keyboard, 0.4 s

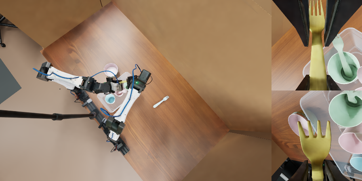R -55 943 275, -42 81 41, 9 49 -87, 20. L -110 954 273, 74 53 41, 12 50 -86, 18. Camera 1168, 0 98 22, 100 0 0

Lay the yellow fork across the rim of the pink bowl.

R> d22 r18 s18 q1 l3 z21 L> a5 r1 w6 k1 q1 x18
